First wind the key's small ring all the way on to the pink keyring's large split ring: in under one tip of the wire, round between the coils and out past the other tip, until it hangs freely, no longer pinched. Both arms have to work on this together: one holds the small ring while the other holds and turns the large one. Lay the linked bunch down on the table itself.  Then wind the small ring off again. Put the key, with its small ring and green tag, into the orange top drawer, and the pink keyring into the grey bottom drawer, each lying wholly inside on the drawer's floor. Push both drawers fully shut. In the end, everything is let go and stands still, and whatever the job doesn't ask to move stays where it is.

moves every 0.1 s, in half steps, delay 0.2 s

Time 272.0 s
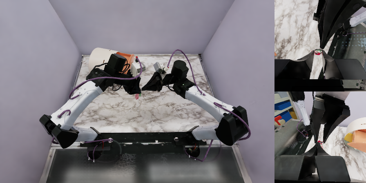C561 R507638332403501477477502597000 L504643333580558517539473412030

L500494500
L500496500
R499502502498500499515 L500496500
R499502502498500499515 L500496500
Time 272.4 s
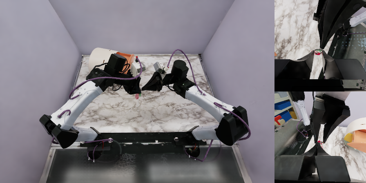C561 R507638332403501477477501597000 L504643333580558517539473412030

R500504500498500499513 L500496500
hold
hold
hold
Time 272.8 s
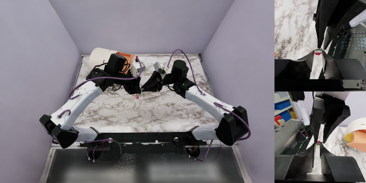C561 R507638332403501477477501597015 L504642333580557517538473412030

R500508500
R500514500
R500516500
R498520499
R496520500
R492520499
R493520497
R494520498
R495520496
R497520497
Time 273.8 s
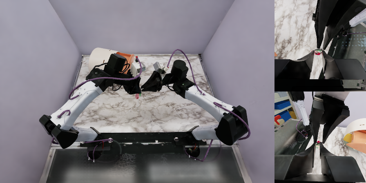C561 R507638332403501477477500597015 L504642333580558517538473411030

R496520499
R496520499
R496520499
R498518499
R498516499494502498500 L503496503
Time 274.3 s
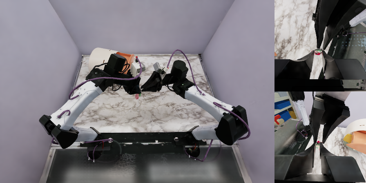C561 R506638332403501477477499597015 L504643332580558517538473412030

R500514500494502498500 L505494504
R501510498494500498500 L505494504
R501508498494500498500 L505492504
L505492504
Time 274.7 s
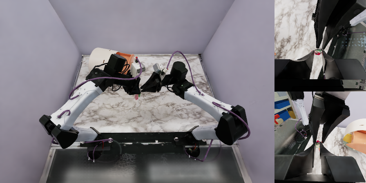C561 R506640332403501478478499597015 L504643332579559516539472412030

R502494494 L505494504
R502492494 L503494503
R502492494 L503494503
R501492496
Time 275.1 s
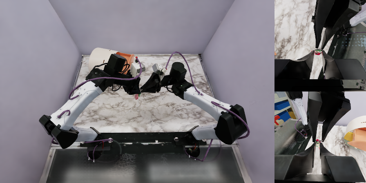C561 R506642332402501479479502598015 L504643332580558517538473412030

R501490496
R501490496 L499504497
R501490496 L499504497
R501492496 L498504499
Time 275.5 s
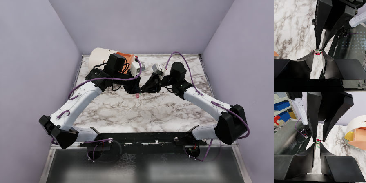C561 R506642332402502479479503598015 L504642333580557518538474411030

R501492498 L498504499
R501492498 L499504497
R501492498 L499504497
R501492498
R501492498
R501492498502498501495 L499504497
R501492498502498501495 L498504499
R500492500502500501494
R499492502502502501495
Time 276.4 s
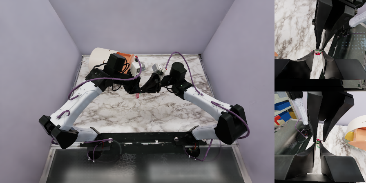C561 R506642332403501478478503597013 L504642333581557518538474411030

R499494502502502501495
R500494504502502501495
R500494504
R499494504
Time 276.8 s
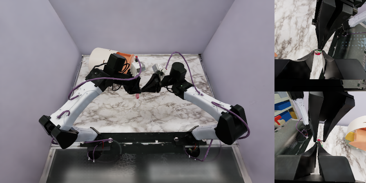C561 R506642332403501477477503597004 L504642332581557517537473411030

R499494504
R499496504
R499496502502500501506
R499496502
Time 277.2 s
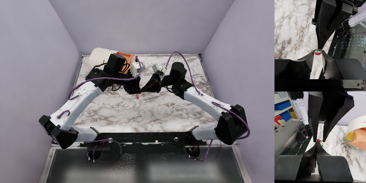C561 R506641332403502477477503597003 L504642332581557517537473411030

R499496502
R499496502
L499504502
L499504502
